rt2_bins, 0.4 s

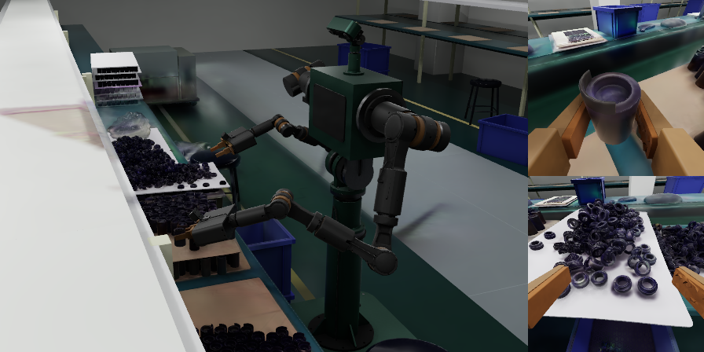R 352 -424 86, 93 1 -36, 0 -100 -3, 72. L 654 301 108, 81 -48 -34, -52 -85 -2, 26. Camera 949 1737 802, -32 -88 -34, -94 35 0

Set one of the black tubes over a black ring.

0 128 128 128 128 128 128 0 135 168 80 126 127 135 255
